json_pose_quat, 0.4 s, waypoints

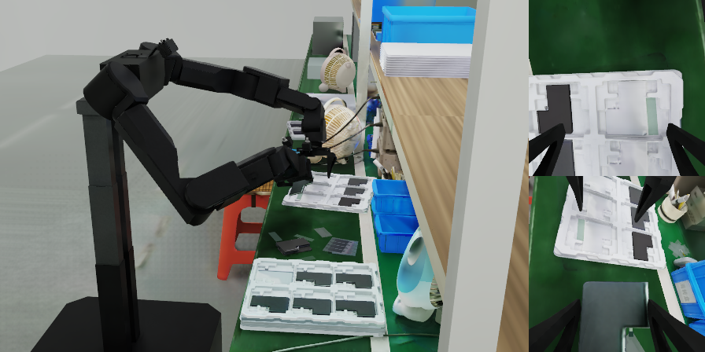R 487 38 134, 35 67 -65, 93 -16 34, 65. L 520 203 94, 4 -37 -93, -98 19 -12, 99. Camera 579 -1760 805, -11 93 -34, 99 11 0
{"right": {"position": [0.487, 0.038, 0.134], "rotation": [0.128, -0.649, -0.636, -0.398], "gripper": 0.065}, "left": {"position": [0.520, 0.203, 0.094], "rotation": [0.104, 0.616, -0.764, 0.159], "gripper": 0.099}}

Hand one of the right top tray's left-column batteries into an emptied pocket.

{"right": {"gripper": 0.052}, "left": {"position": [0.494, 0.101, 0.146], "rotation": [0.209, 0.527, -0.738, 0.366], "gripper": 0.100}}
